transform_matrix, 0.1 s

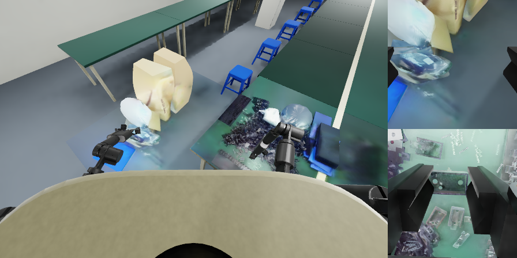R 460 -408 71, -1 0 -100, -78 63 1, 26. L 608 416 186, 75 2 -66, 1 -100 -3, 78. Base. Camera 120 0 936, 54 0 -84, 0 -100 0
right matrix: -0.632 -0.775 -0.009 0.460 -0.775 0.632 0.004 -0.408 0.002 0.010 -1.000 0.071; gripper: 0.026
left matrix: 0.656 0.008 0.755 0.608 -0.014 -1.000 0.023 0.416 0.755 -0.026 -0.655 0.186; gripper: 0.078
base: 0.000 0.000 0.000

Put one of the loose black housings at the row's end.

right matrix: -0.664 -0.747 -0.008 0.461 -0.747 0.664 0.005 -0.407 0.002 0.009 -1.000 0.071; gripper: 0.022
left matrix: 0.655 0.008 0.755 0.608 -0.014 -1.000 0.023 0.416 0.755 -0.025 -0.655 0.186
